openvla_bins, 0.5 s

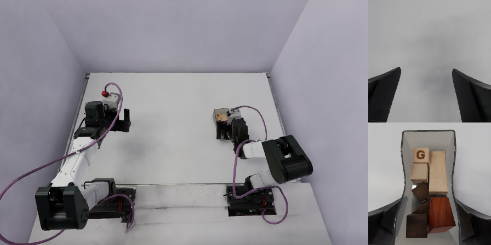R 214 31 1044, -16 -47 87, 99 -13 11, 79. L -294 -7 913, 17 -34 92, 98 16 -12, 91. Camera 940, 3 -52 -86

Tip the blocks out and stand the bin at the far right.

136 139 110 91 140 111 109 128 128 128 128 128 128 255
